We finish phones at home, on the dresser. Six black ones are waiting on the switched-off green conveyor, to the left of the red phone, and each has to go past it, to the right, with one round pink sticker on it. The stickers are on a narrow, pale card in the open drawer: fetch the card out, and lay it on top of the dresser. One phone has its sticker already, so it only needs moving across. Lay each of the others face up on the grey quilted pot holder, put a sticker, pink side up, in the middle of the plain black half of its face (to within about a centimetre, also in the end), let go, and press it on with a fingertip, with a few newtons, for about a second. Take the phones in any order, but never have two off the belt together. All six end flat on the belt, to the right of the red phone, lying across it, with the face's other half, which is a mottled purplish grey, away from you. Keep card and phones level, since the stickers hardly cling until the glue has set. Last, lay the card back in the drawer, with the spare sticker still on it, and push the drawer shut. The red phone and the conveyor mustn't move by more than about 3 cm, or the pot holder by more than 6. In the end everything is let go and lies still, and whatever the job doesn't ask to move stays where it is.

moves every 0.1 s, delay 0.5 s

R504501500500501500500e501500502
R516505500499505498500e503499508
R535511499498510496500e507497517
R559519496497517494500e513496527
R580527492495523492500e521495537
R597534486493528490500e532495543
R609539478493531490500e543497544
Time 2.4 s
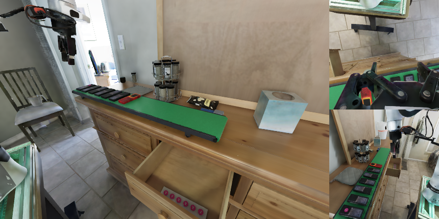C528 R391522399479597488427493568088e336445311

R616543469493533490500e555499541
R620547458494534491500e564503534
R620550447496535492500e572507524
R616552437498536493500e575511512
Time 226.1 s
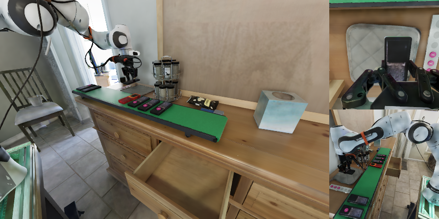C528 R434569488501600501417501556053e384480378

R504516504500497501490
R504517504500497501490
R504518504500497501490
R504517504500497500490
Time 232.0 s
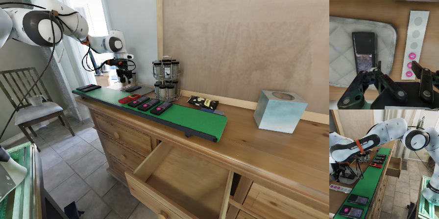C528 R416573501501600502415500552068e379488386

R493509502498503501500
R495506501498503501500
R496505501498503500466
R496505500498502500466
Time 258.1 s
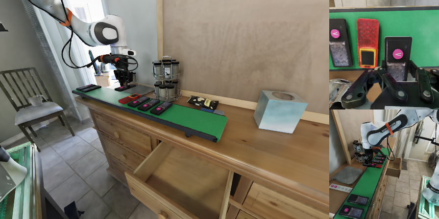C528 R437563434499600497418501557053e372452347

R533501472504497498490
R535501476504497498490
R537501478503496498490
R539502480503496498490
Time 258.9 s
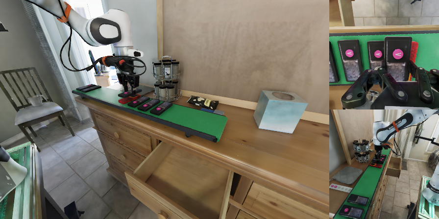C528 R452562411499600497418500557053e371449339

R548505485502497499490
R548505484502496500490
R547504484501496500490
R547504483501496500490
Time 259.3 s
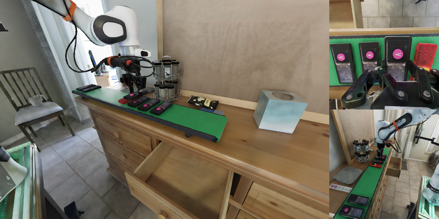C528 R463561402499600498418501557053e374449338

R547504483501497500490
R547504483501497501490
R547504483501497501490
R548504482501496501490
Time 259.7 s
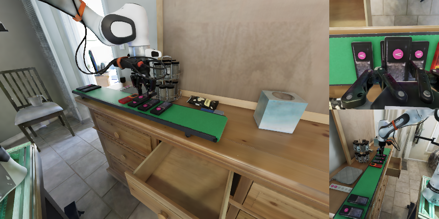C528 R475562395500600499418501557053e379452338

R548504482501496500490
R546505483501496500490
R542506486501497500490
R536506490501497500490
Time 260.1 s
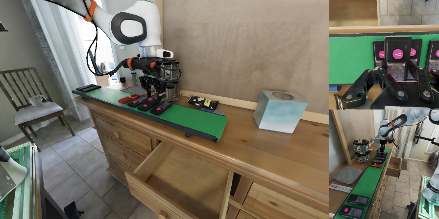C528 R486562388500600499418501557053e385455339

R529511495501497500490
R523514498501496500490
R519516500501496500490
R516516501501496500490
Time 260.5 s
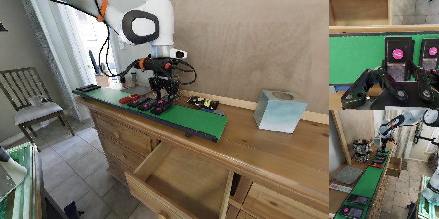C528 R498562381500600499418501557053e391458339

R515512501502497500490
R513512502502497500490
R512511503502497499490
R510513503501497499490
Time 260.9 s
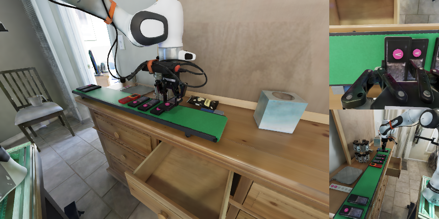C528 R503564378500600499418501557053e395461340

R510513504501497499490
R510511504501497498490
R511509504502497498490
R512506504502497498490
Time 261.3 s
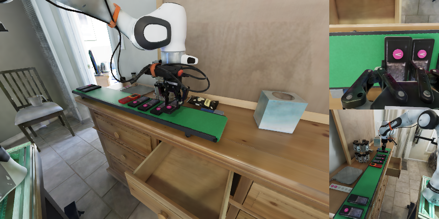C528 R504567378499600499418500557053e397463340

R512505504502497497490
R512505504502497497490
R512505504502497497490
R510505503501497498490
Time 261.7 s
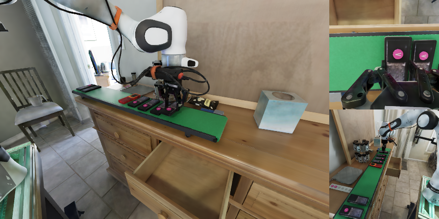C528 R504569378497600498418499557053e398464340

R507504502
R504502501
R502501501
hold
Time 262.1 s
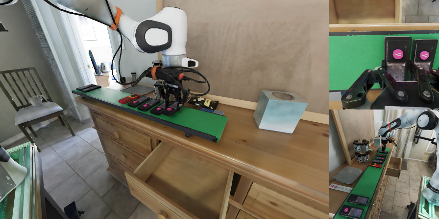C528 R505569378499600499417499556053e399464341

hold
hold
hold
hold
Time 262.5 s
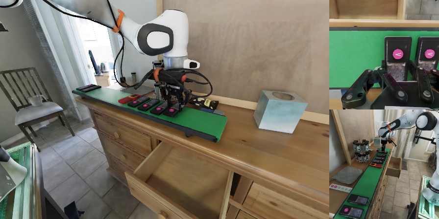C528 R507570379500600500416500554053e400465341

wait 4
R498502500
R499504500
R499506501
R499509501
R499510501
R500511502
R500508502
R500506502
R500503502
R500502502
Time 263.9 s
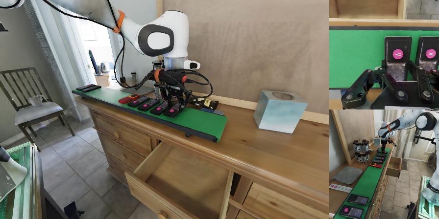C528 R507571379500600500416500554053e400466341

R500502502501500500514
R499502501500500500509
R499502501500500500509
hold
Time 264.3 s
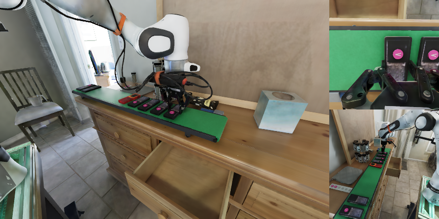C528 R507573379499600499416500554053e401466342

hold
hold
hold
hold
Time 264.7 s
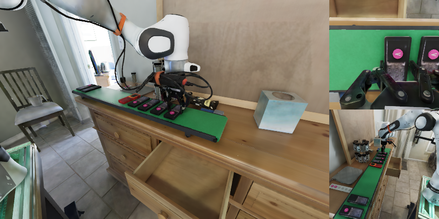C528 R507573379500600500416500554061e401466342

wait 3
R499491499
R499482499
R494470502
R487460505
R474465512
R463474517
R455485521
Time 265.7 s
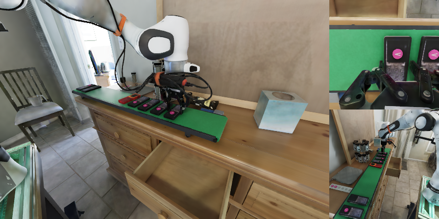C528 R507573379500600500416500554062e400466342

R450493521498502502500
R450495520
R452495519
R455494517
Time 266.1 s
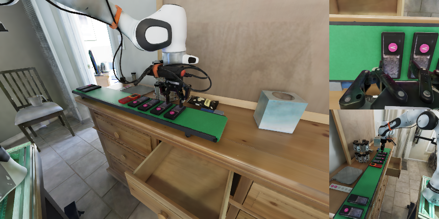C528 R506566382502600501415501553062e397463341

R456494517
R457494516
R457494517
R458494517
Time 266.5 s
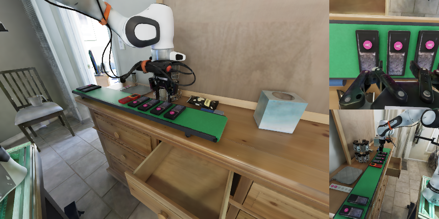C528 R491564392499600501415498553062e390458342

R458494517
R459494517
R459494517498501498500
R460494517498501498500
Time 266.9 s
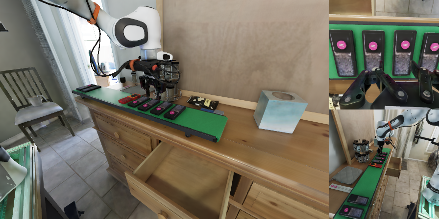C528 R479564400498600501415498553062e384455342

R460494517498501498500
R461494517498502498500
R461494517498502497500
R462494517498502497500
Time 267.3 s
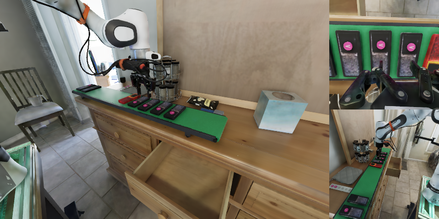C528 R466564408498600501415497552062e378452341

R462494518498502497500
R462493518498502497500
R463493518498502497500
R464494518498502497500
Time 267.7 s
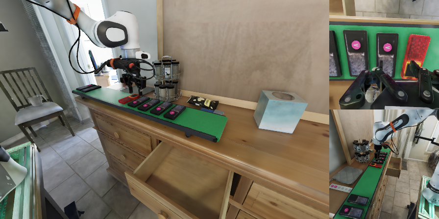C528 R455564414497600501415497552062e374450341

R464494518499502498500
R464494519499502498500
R465494519499502497500
R464494520499502497500
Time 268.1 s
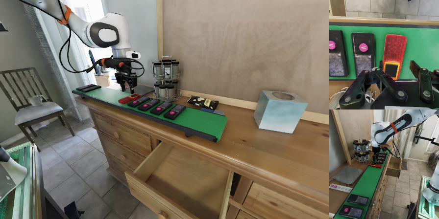C528 R442564423498600501415497552062e369449341

R464494520499502497500
R464494520498502497500
R465495520498502497500
R466495520498502497500
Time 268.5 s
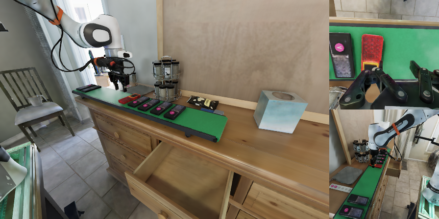C528 R430564430498600501415497552062e366448342

R467495520499501498500
R467495521499501498500
R468495522499502498500
R468495524499502497500
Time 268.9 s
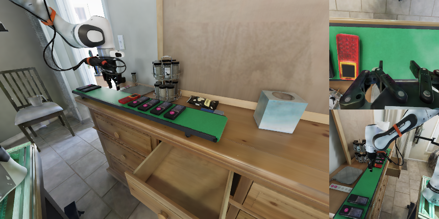C528 R419564437498600501415497552062e364448343

R468495526499502497500
R469495528499502497500
R469496529498502498500
R470497530498502498500
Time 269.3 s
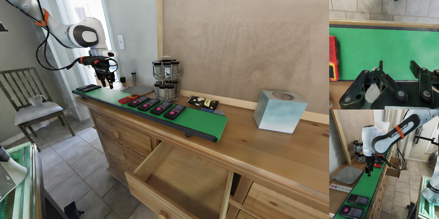C528 R405564445497600501414497551062e361448344

R470498531498502498500
R470498531498502498500
R470498531498502498500
R470498530497502499500
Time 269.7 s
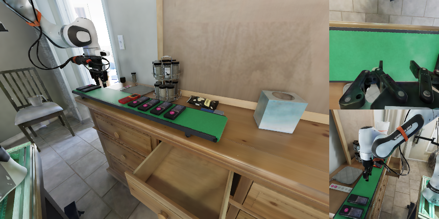C528 R392563451498600502414498551062e359448346

R470498530497502499500
R471498528497502498500
R475497526497502498500
R480497522496502498500
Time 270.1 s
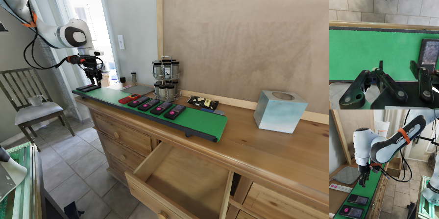C528 R382563458499600502414498551062e359449349

R487501517496502498500
R493505514496503498500
R497507511497503498500
R498507509497502498500
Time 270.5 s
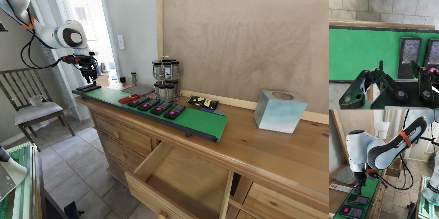C528 R369563467498600503414497551062e358451354

R500505507497502498500
R502504507498502498505
R504505506498502498505
R505506505498502498500
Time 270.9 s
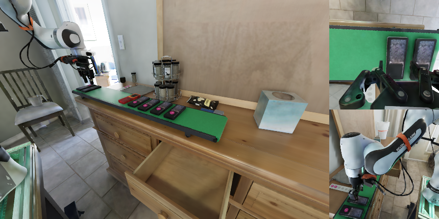C528 R364565471498600502414497551062e358453358

R505507506499502498500
R505504506499502498500
R505502507499502497500
R506499506499502497500
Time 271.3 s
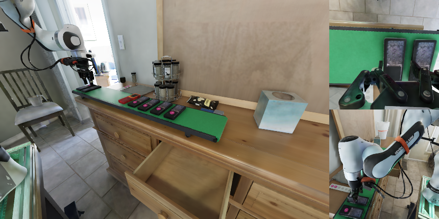C528 R362567471498600501414498551067e358454360

R506498507500502497500
R505498506500502498500
R505498506500502498500
R504498505
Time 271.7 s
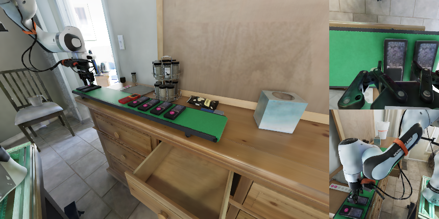C528 R362569471498600500414498551067e359455361

R503499504
hold
hold
R500500498
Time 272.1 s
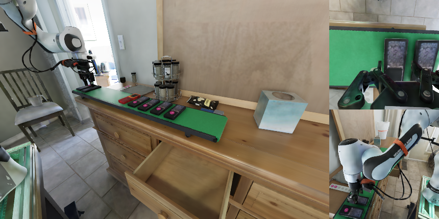C528 R363569472499600500414499551067e359455361

R499499497
R499499497
R499499497
R500499498
